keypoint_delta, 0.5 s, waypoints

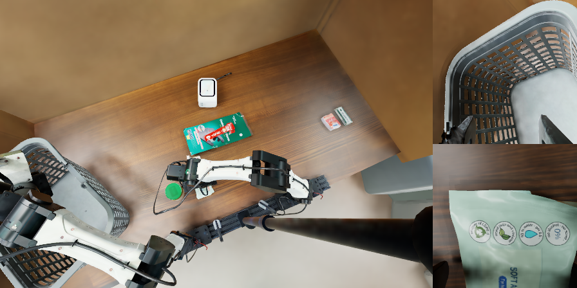R -68 915 131, 1 100 0, 96 -1 28, 93. L -513 555 74, -72 61 33, 68 53 50, 45. Camera 936, 0 95 32, 100 0 0

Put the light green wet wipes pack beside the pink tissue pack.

R506511504499502500508499499 L500500500503502502497497498
